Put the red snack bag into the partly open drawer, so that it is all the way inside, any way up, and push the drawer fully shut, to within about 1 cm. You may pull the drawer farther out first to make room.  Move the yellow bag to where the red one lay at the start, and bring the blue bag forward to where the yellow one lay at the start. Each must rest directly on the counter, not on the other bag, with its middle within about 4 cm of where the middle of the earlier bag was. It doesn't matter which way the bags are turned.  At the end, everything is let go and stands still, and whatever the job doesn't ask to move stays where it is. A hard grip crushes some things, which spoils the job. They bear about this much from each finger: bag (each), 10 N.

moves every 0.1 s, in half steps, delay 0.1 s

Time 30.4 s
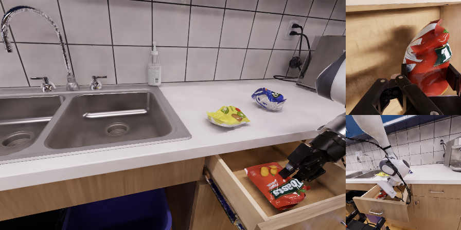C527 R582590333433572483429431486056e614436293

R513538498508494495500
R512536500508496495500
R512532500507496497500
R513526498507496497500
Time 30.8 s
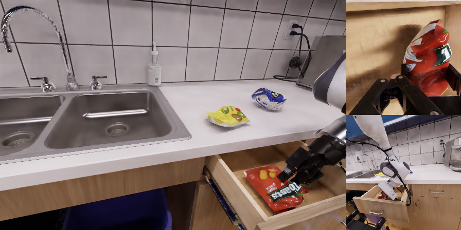C527 R582593333433573483429431486056e614438295

R514520499507496497500
R513516498508496495500
R513514498508496495500
R513514498508494495500
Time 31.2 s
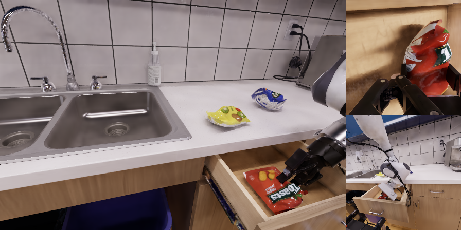C527 R582594334434573484428432485056e614439296

R510512495505496496500
R508508495
R506504494
R503504495
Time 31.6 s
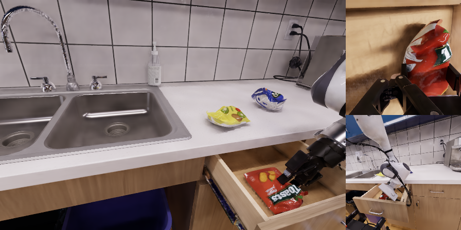C527 R583595334435574484428433483056e614439296

R503504495
R503504495
R503502495
R503502495
R503502495
R503502495
R503502495
R503502495
R503502495500498500520
R503502495500498500520
R503502495500498500517
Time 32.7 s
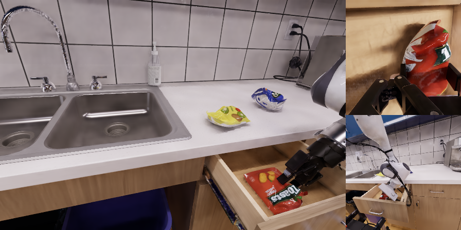C527 R583595334435574484428433483068e614439296

R503502495500498500508
R503502495
R503502495
R503502495
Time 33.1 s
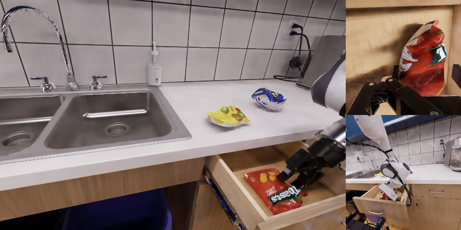C527 R583595334435574484428433483076e614439295

R503502495
R503502495
R503502495
R503502495
R522480499
R538456502
R545416503
R543376502
R533344496
R524328487
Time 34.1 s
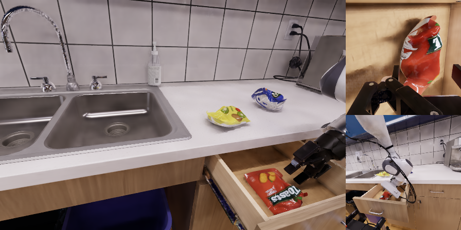C527 R589585338435574486428433481076e616434290

R513366478
R507412469494500499500
R503454464492500498500
R503480464491500499500
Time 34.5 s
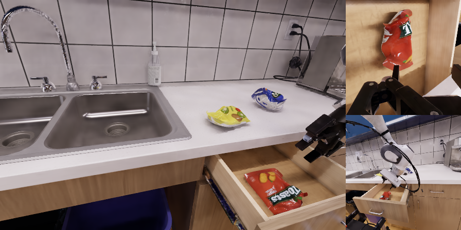C527 R590570339434574487428433480076e616426279

R502488469489500498500
R504488474492500498500
R503484483494498499500
R502484489
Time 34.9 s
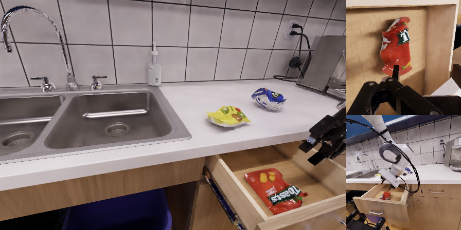C527 R591570336435574485428433482076e616425278

R499488495
R497494498
hold
hold
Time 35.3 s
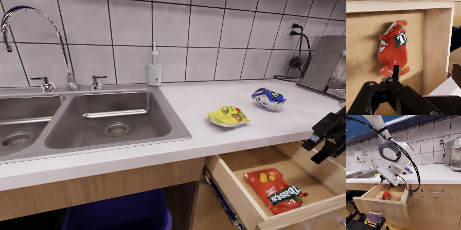C527 R591568335435574484428433482076e616424276

R502504501
R503504502
R502504504
R501504503
R501504503
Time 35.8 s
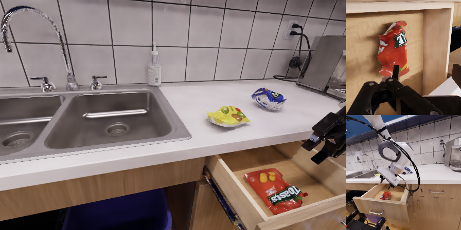C527 R591568335435574484428433482076e616423276

R501504503
R501504503
R526502488503500488460
R553500474508500475460
R561498469509500470460
R567488459511500467460
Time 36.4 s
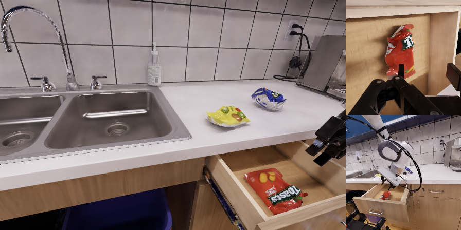C527 R597570333441579484423439480054e616422273

R573482453513500463460
R564482457512502468465
R567480451513502466474
R570480449514500462484
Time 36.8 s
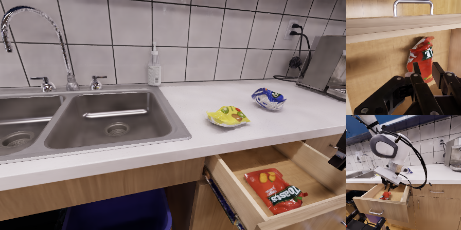C527 R607569327456589487414454477014e616418264

R563482454513500466494
R565482455513500466500
R570482453514500464500
R562484458512502468500
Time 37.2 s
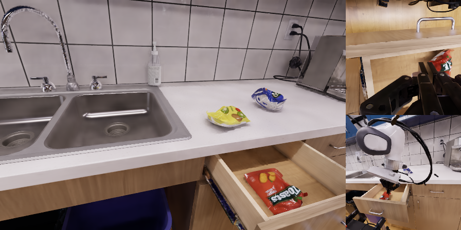C527 R618568321474596491408472474008e616415255

R568490457515502467500
R576496455516502465500
R571498459514502469500
R559524468512502477500
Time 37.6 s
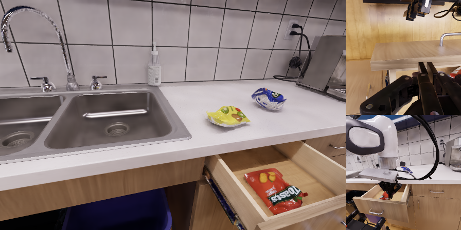C527 R630569315491599495405490472008e617414248

R545542480510500483500
R537554489508500486500
R525548494503500490500
R519550500501502494500
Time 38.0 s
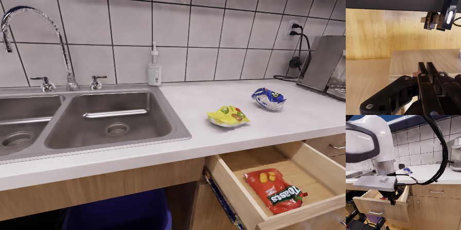C527 R635574312498600500404498472008e618415251

R513546506
R514544508
R512540512
R511536513
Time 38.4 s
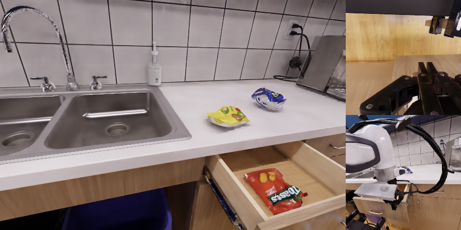C527 R636579311500600499404500473008e619417259

R512532514
R512528514
R513526513
R512526512
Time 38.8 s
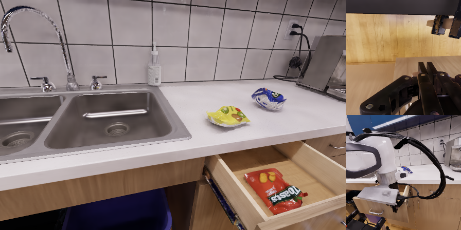C527 R637583311500600499404500473008e620419264

R510522511
R507516511
R507510511
R507506511
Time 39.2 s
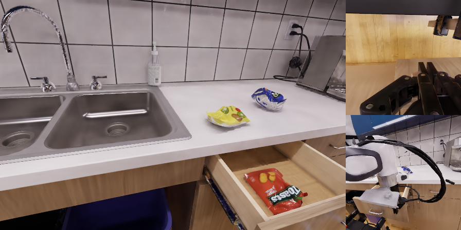C527 R637585311500600499404500473008e621420267

R507504511
R508504510
R507504509
R504504505
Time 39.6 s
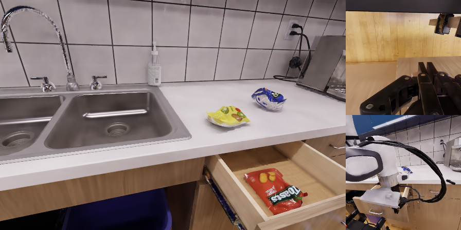C527 R638585312500600500404500473008e621420268

R501504503
hold
hold
hold
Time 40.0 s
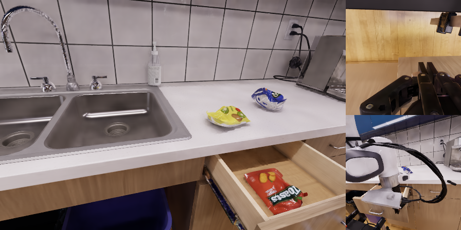C527 R638586313500600500404500472008e622421269

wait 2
R493502524506500501500
R486504550512500503500
R479512574519500507500
R477522584524500507500
